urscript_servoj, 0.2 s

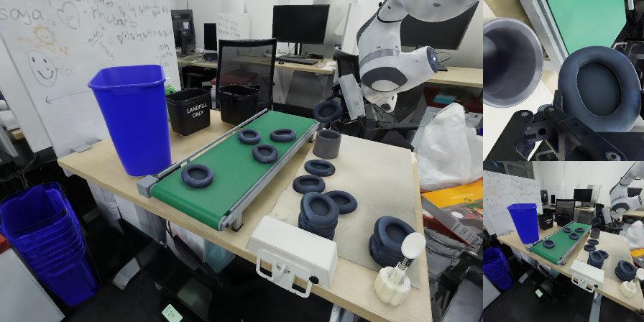R joints 10 42 -34 -101 119 152 -20, 735 -259 156, 79 -2 -62, 62 -8 78, 76. Camera 180 481 465, 72 -45 -53, -53 -85 0
servoj([0.1759, 0.7350, -0.5876, -1.7666, 2.0726, 2.6516, -0.3443])
rq_move(37)

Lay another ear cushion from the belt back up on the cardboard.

servoj([0.1922, 0.7222, -0.6480, -1.8131, 2.1392, 2.5716, -0.6737])
rq_move(96)
